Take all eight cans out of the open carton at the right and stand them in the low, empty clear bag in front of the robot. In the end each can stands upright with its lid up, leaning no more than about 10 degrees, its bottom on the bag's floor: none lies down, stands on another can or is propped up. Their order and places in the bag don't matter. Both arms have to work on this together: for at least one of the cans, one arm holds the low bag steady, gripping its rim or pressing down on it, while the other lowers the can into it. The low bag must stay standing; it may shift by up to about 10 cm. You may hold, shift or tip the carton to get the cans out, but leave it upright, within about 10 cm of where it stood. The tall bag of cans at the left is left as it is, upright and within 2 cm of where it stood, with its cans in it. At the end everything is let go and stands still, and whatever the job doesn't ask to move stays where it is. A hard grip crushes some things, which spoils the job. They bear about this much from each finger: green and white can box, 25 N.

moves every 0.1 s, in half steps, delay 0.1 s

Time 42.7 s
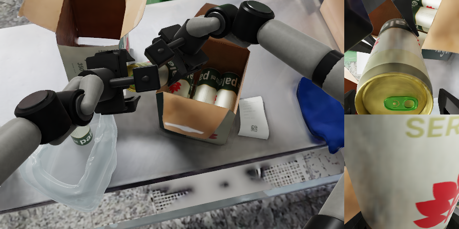C563 R496698374449583479438481576056e580641316 L484679361546571553513554417067e426618258

L505500505500502500480
L504498503500502500482
L504498501500502500490
L502496502500502500490
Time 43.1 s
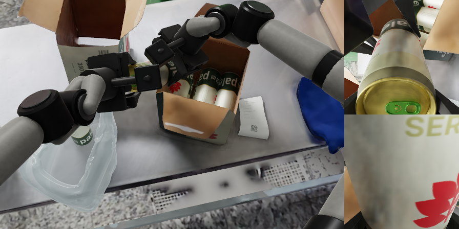C563 R496698374449583479438481576056e580641316 L484680362546571554513554417056e426618259

R500500500500500500523 L504496501500502500490
R500500498500500500523 L502496502
R500502498500500500518 L502496502
R502510498 L502492502
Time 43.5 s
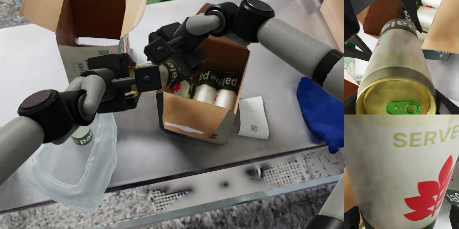C563 R496697375448583480438480576076e579640316 L484681362546571553514553416056e426618259

R504512499 L502492502
R502510498 L502494502
R502506498 L502494502
R519480506 L502494500
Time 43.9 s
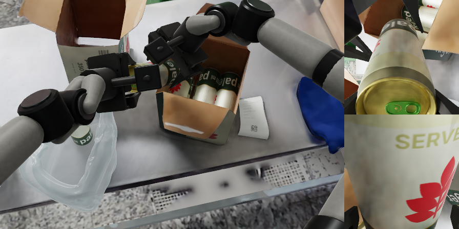C563 R496697375448583480438480576077e580640316 L484680362546571553514553417056e426618259

R534454513500498498500
R546440517
R542456523513492488500 L482500507488496508490
R543490521520484480500 L465498513475490515490
